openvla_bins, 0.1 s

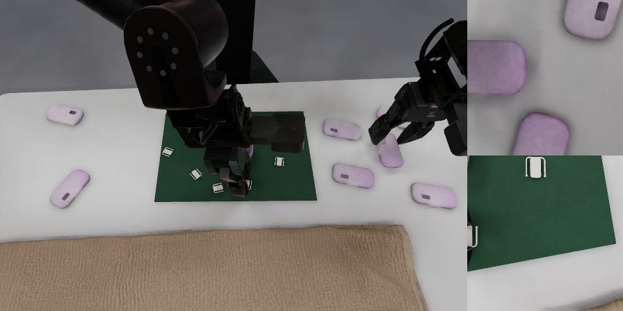R 24 57 578, 25 48 84, -16 88 -46, 19. L 342 -32 618, 1 45 89, -100 3 -1, 46. Camera 559, -1 -47 -88

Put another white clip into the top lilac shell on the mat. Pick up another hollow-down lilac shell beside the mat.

128 126 125 128 121 114 38 128 128 129 128 128 128 105
